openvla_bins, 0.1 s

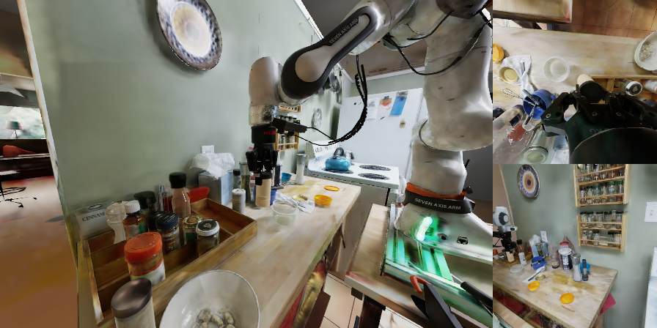R 54 51 488, 2 99 11, -64 10 -76, 49. Camera 316, 1 -98 -19

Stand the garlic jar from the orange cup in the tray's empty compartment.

118 130 123 128 128 129 25
